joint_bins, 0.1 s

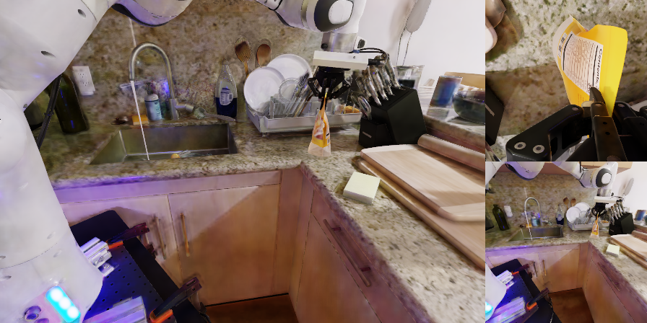R joints 3 45 -17 -62 22 109 -45, 781 -65 169, 10 14 -99, -48 87 7, 5. Camera 46 -433 370, 62 63 -46, 71 -71 -1

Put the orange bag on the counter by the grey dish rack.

128 128 128 128 128 128 128 1
